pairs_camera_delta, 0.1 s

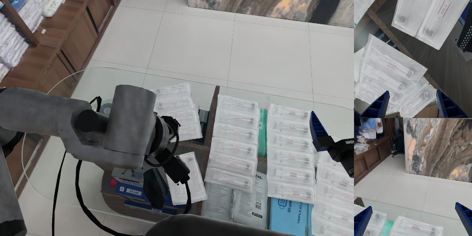R 381 -7 571, -9 -77 63, 99 -11 2, 102. L -38 61 637, 14 17 98, -75 66 -1, 55. Camera 730, 0 -41 -91

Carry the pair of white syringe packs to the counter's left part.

L: position x=+10 y=+20 z=-1 rotation rx=-2.0 ry=-1.5 rz=+8.9 grip=-6
